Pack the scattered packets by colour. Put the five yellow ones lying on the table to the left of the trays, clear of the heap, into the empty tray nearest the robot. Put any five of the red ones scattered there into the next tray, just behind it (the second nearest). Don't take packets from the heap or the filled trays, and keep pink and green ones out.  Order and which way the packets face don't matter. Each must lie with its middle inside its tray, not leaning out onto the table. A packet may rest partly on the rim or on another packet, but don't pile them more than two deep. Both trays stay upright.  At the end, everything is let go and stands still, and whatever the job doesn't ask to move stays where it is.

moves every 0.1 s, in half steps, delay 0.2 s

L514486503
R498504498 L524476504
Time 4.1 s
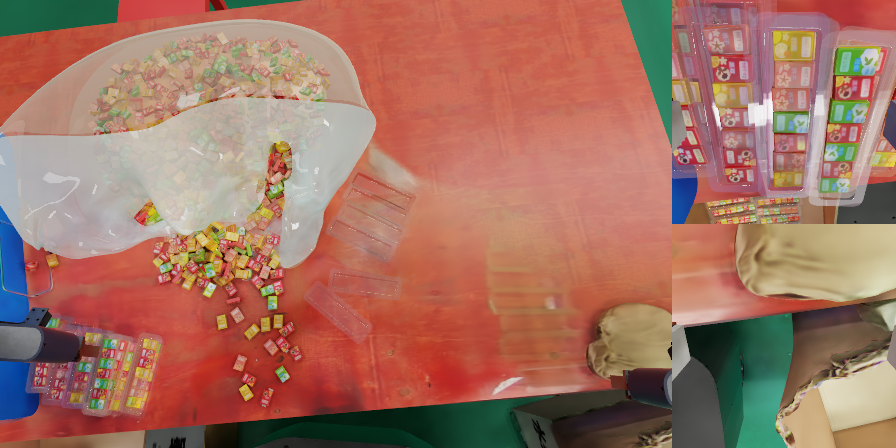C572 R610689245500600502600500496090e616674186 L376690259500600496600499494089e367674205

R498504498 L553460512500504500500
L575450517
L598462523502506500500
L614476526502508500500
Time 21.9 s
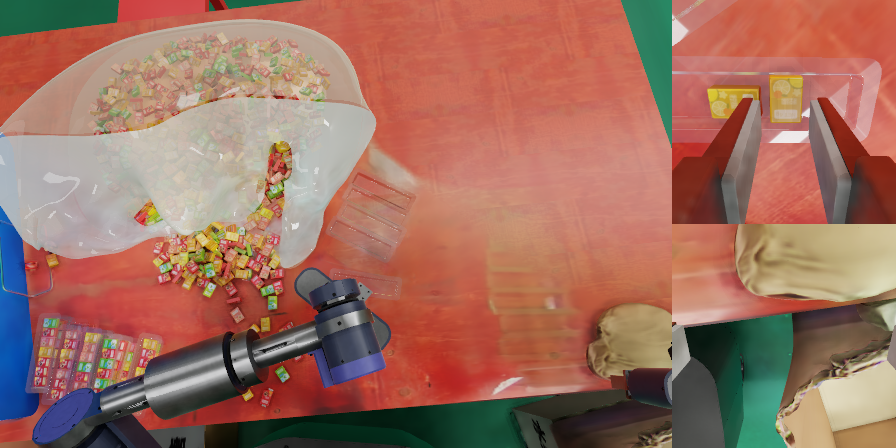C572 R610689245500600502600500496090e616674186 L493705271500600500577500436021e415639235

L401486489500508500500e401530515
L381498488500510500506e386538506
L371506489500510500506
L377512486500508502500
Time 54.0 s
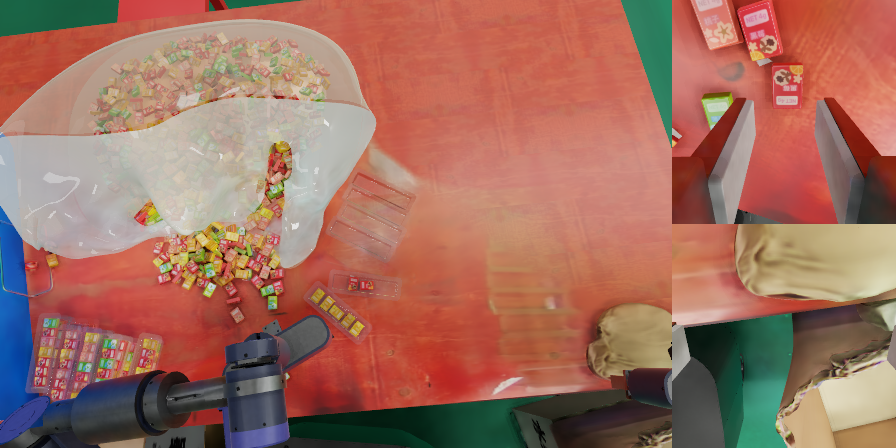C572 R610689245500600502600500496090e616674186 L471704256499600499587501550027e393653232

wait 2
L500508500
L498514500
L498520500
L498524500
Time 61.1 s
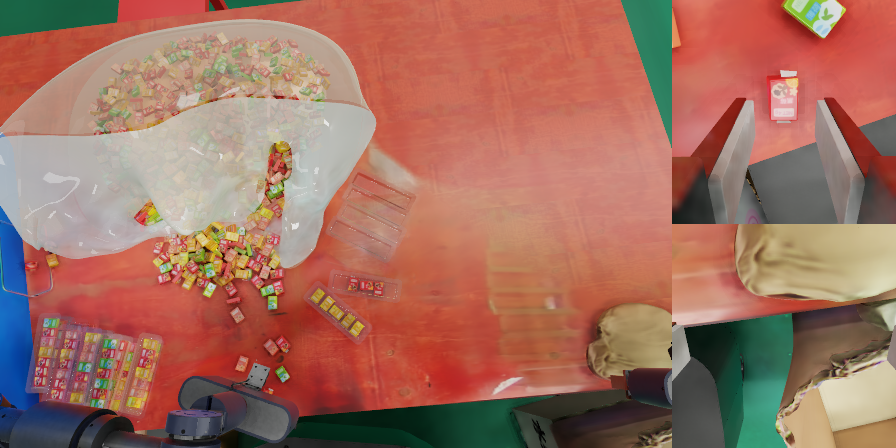C572 R610689245500600502600500496090e616674186 L458704239500600500595500469027e375653233

L498514498
L498520498
L500526498
L500524498
L500518500
L498512500e503512488
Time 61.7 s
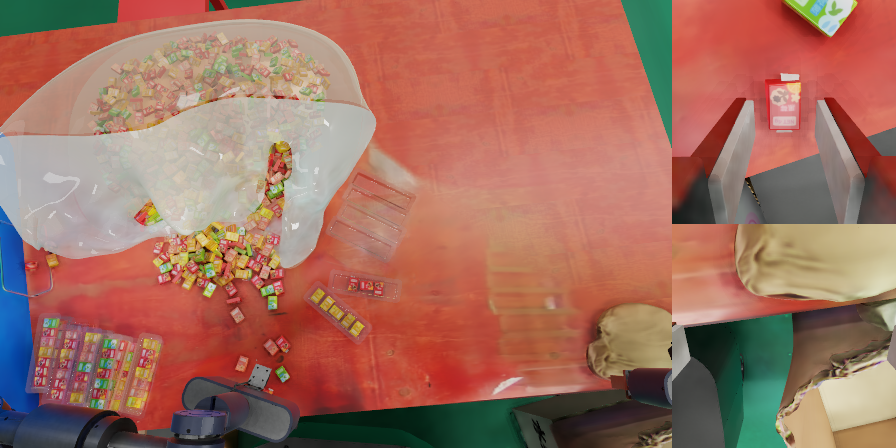C572 R610689245500600502600500496090e616674186 L457708238500600500595500469027e374654231

L498506500e503512488
L500504498498500500482
L500502500498500500482
L500500500500500500493
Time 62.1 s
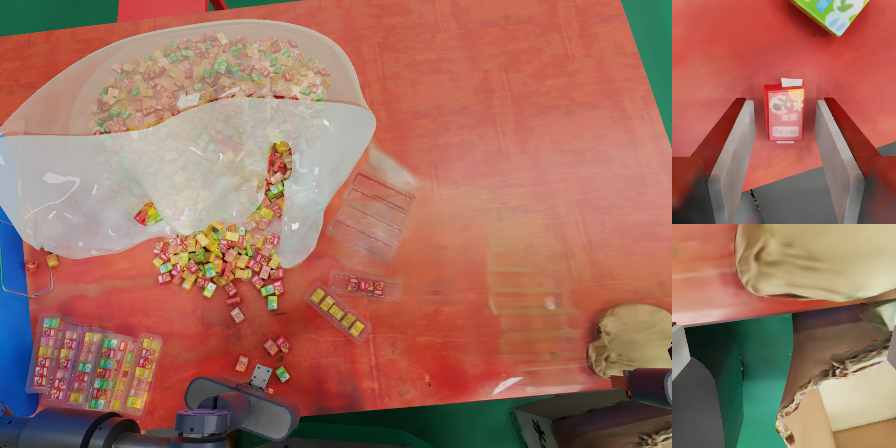C572 R610689245500600502600500496090e616674186 L457711238500600500595500469022e374656230

L500500500500500500493
L500500500500500500493
hold
L500488500
L500476500
L513464511
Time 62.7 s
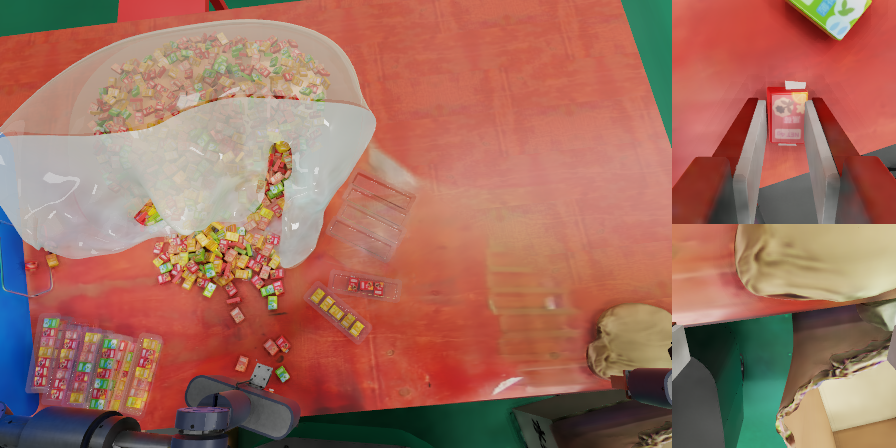C572 R610689245500600502600500496090e616674186 L457711238500600500595500469016e375656230

L526454522502498498504
L551462543504496496500
L570476557504494496490e565482514
L589488574506492496490e581480511
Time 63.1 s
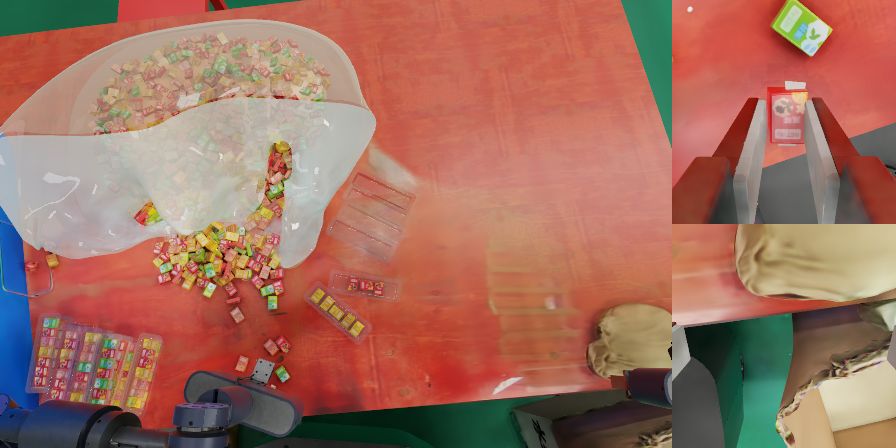C572 R610689245500600502600500496090e616674186 L461703241501600500595499470016e379653233

L602496583506490494504
L610498591505488492500
L613498595505488492490
L612502591506490494490
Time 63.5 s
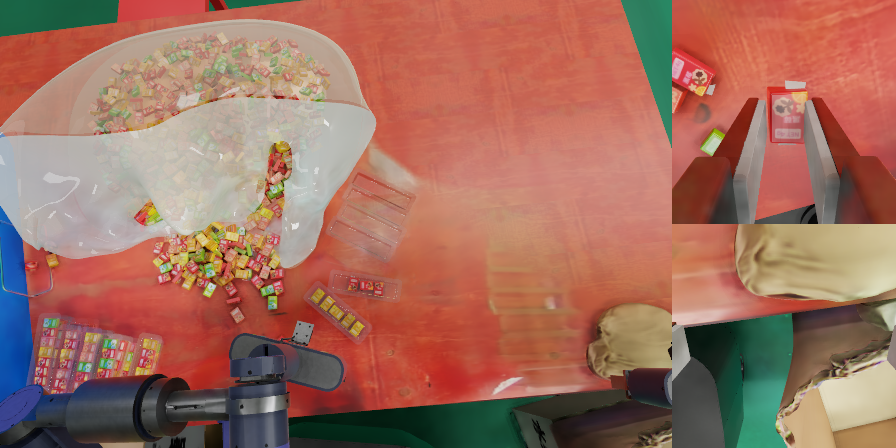C572 R610689245500600502600500496090e616674186 L479702257504600504597497477016e395647236

L608504587506490494504
L593506576506490494500
L581508567506492494490
L559510546504496496490
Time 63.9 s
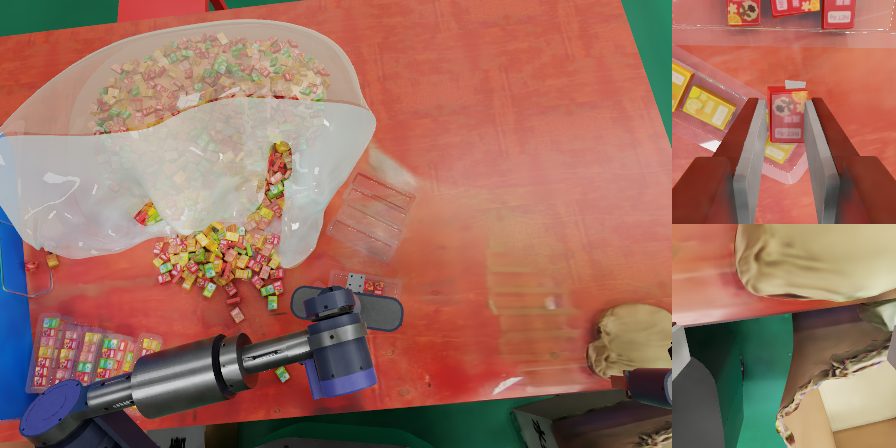C572 R610689245500600502600500496090e616674186 L502703277509599508599492485016e415636237

L540508529502498498504
L519506513
L506504504500500500490
hold
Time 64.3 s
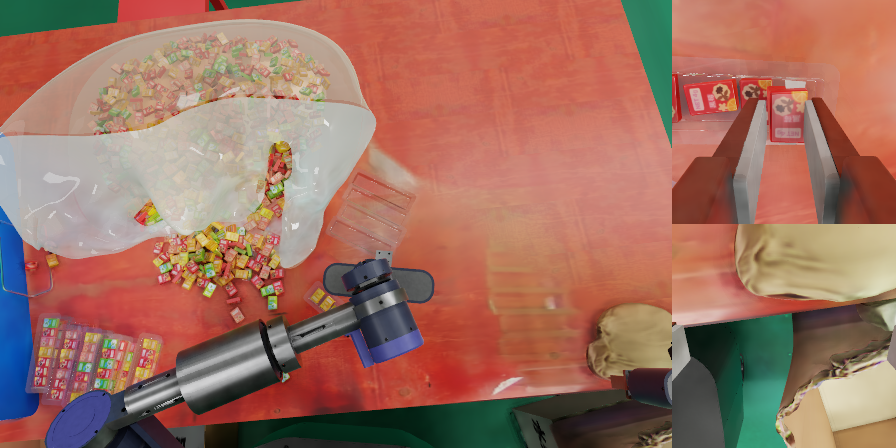C572 R610689245500600502600500496090e616674186 L513705286511599511599490488016e427629235

L500500500500500500504e494494506
Le494494506
L500500500500500500490
hold
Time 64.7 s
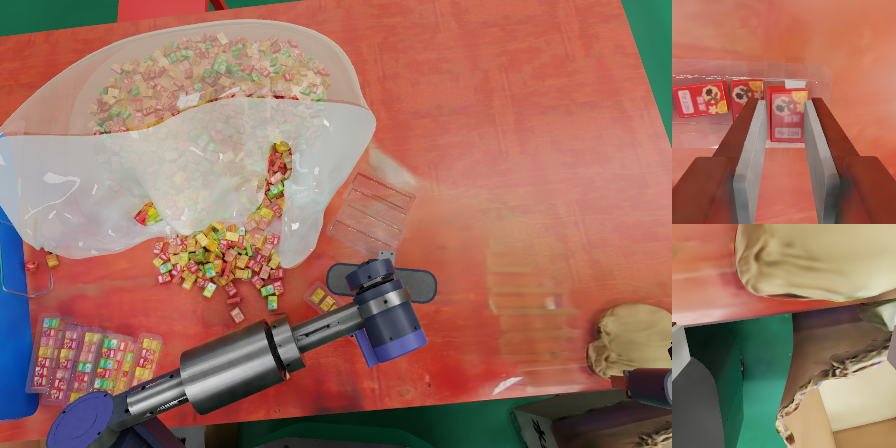C572 R610689245500600502600500496090e616674186 L513706285511599510599490487016e428628234

L500500500500500500504
hold
L500500500500500500490
hold
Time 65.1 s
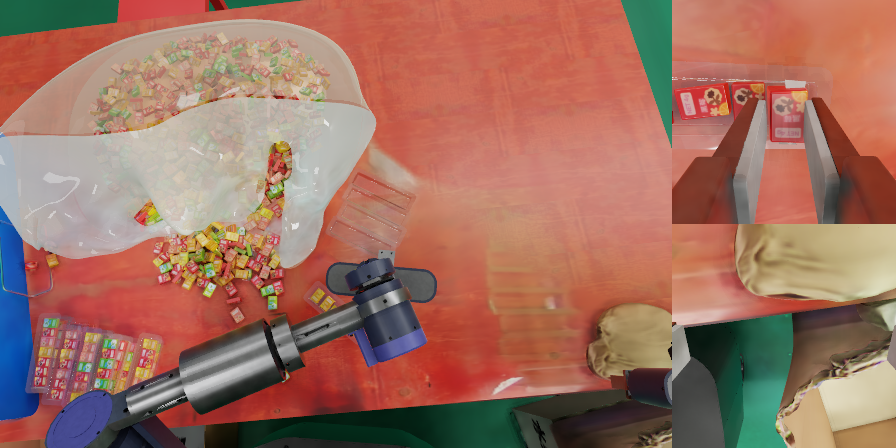C572 R610689245500600502600500496090e616674186 L513706286511599510599490487016e428628235

L500500500500500500504
L502504500
L504506500502502498490
L502508500
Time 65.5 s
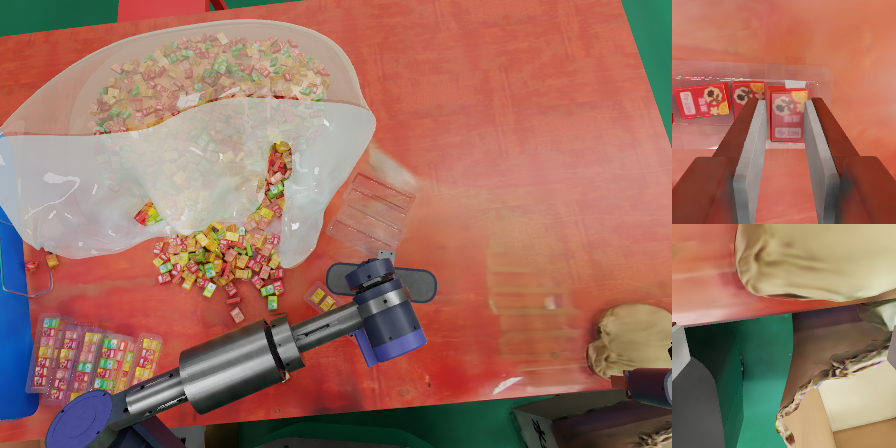C572 R610689245500600502600500496090e616674186 L513706286511599510599490487016e428628235

L500508498500502500504
L500506500
L500504500500500500490e495488510
L500502500500500500514e493488511
